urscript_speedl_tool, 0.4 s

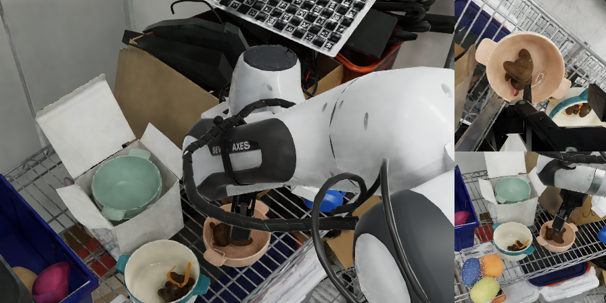R 21 896 628, -9 100 -3, -12 -4 -99, 64. Camera 1030, 0 76 65, 100 0 0

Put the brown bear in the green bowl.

speedl(in_tool([0.001, -0.027, 0.030, 0.02, -0.06, -0.11]), a=5)
rq_move(72)
